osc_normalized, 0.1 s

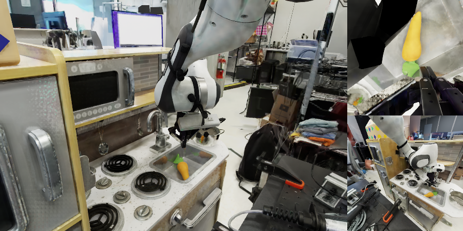R 675 -180 149, 16 -14 -98, 52 85 -4, 0. Camera 248 400 552, 59 -71 -37, -76 -65 4

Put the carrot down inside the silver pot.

[-0.014, -0.007, -0.022, 0.023, 0.020, -0.025, 1.00]
